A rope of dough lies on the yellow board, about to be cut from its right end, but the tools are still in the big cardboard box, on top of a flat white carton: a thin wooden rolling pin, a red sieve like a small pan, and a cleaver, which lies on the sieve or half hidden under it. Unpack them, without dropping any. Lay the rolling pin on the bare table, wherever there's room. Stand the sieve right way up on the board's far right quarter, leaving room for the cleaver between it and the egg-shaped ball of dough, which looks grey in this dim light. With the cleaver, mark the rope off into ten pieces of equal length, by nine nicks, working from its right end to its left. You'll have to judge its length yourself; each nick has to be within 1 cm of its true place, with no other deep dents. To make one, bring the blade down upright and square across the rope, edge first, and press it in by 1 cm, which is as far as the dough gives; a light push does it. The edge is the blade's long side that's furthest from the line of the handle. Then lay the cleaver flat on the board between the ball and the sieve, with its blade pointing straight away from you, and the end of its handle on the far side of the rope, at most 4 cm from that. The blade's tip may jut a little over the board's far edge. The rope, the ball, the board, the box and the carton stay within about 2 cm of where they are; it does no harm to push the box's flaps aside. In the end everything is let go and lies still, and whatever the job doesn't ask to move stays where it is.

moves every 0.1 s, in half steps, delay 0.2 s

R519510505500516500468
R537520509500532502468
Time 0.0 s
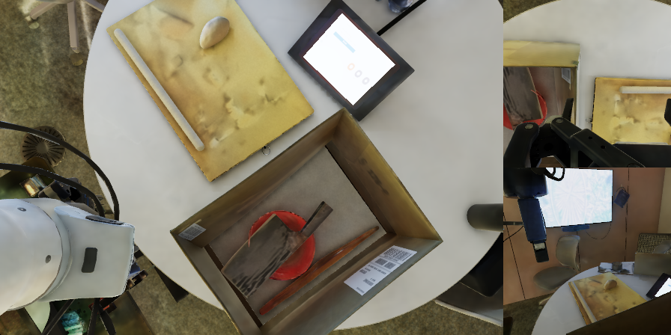C583 R455628242504600505441498581086e352547177

R556530515500546502470
R568534518499552504480
R574532524499554504490
R576530526499556504500
R577528529499556504500
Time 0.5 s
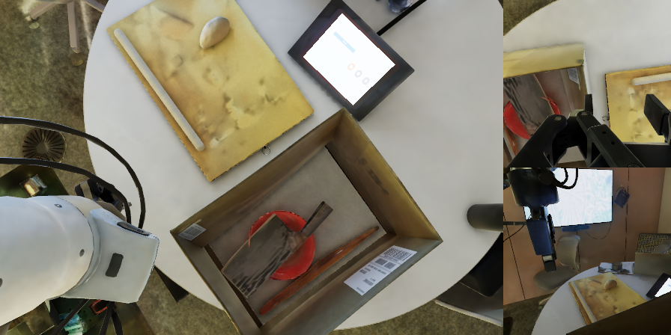C583 R462633243504600504463498593054e357545182

R575528530501556504500
R575528530501556504500
R575528530501556502500
R575528530501556502500
R575530528501556502500
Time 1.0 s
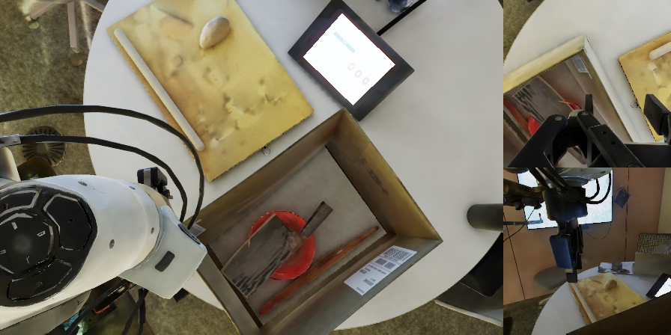C583 R474639246503600501497499600054e370544190

R575530528501556504500
R576530526501556504500
R578530527501556504500
R578530527500556502500
R578530525500556502500
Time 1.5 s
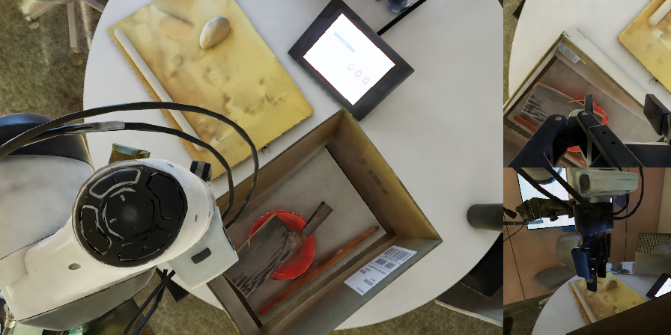C583 R485646250502600501531499595054e382544197

R579528523500556502500
R579526515500556502500
R578526509500556502500
R579524498498556501500
R578522492498556501500
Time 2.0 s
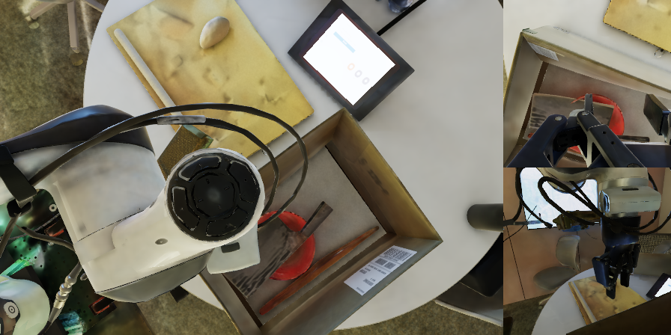C583 R497652252500600501562500578054e395547202

R578520482498556500500
R576518473498556500500
R575518469498556500500
R576516467498556500500
R574516466500556500500
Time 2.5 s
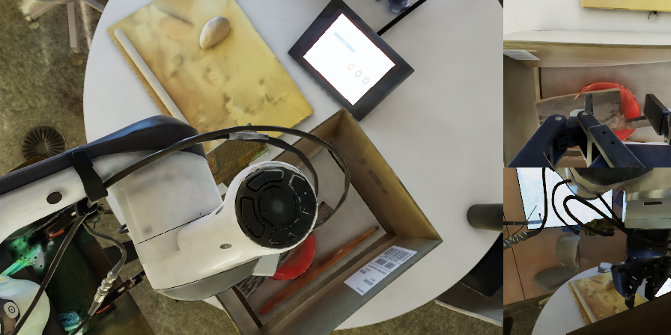C583 R509657249499600500585501552054e404551204

R573516468500556500500
R573516470500556500500
R573516472502556500500
R570518474502556500500
R570518474504558501500
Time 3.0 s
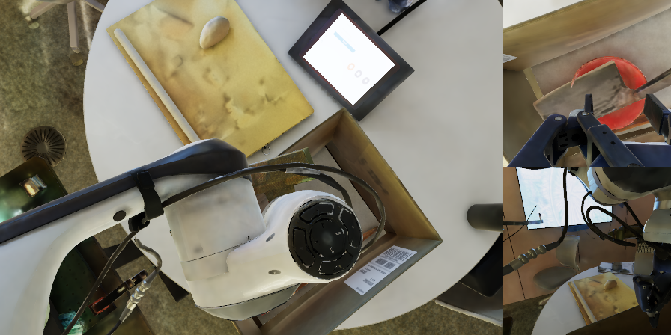C583 R521660241500600499598500520054e412555206

R568522475504558501500
R565526477504558501500
R562536482503556503500
R559544487503556503500
R553558494502556500500
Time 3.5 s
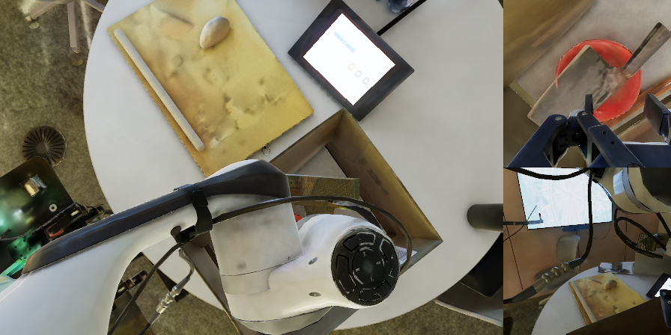C583 R531665234500600499599500485054e420561207

R548568499502558500500
R542574504502554499500
R537570509502548499500
R533560510502540499500
R526536510502528499500
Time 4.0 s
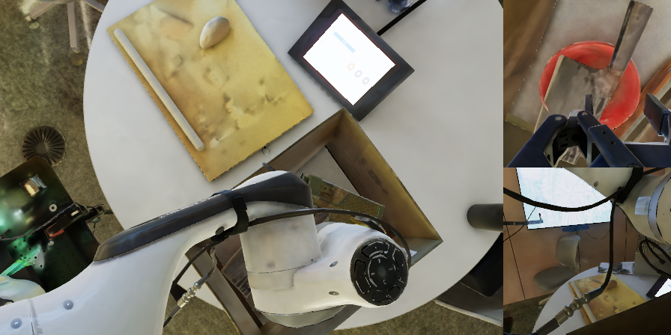C583 R537678232499600499589500454054e427568209

R524528510502524499500
R522522509502522499500
R522520509502522499500
R520520509503518497500
R519518509503516497500
